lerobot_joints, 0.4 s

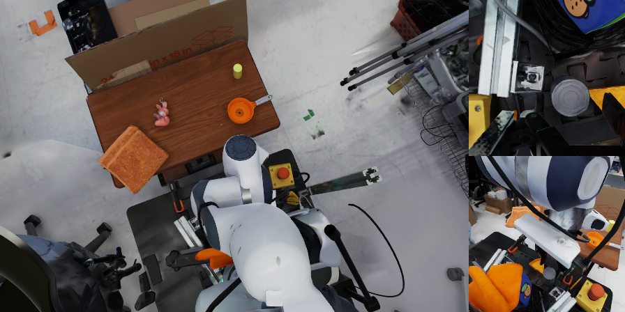R joints -7 -12 -10 -171 -7 146 0, 242 -65 83, -22 4 -97, 18 98 0, 59. Camera 186 -17 1154, 16 -6 -99, -33 -94 0
{"j1.pos": -6.5, "j2.pos": -12.5, "j3.pos": -9.8, "j4.pos": -171.0, "j5.pos": -6.8, "j6.pos": 145.7, "j7.pos": 0.3, "grip.pos": 67}

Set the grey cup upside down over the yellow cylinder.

{"j1.pos": -6.2, "j2.pos": -7.4, "j3.pos": -10.1, "j4.pos": -170.8, "j5.pos": -5.8, "j6.pos": 150.6, "j7.pos": 0.4, "grip.pos": 67}
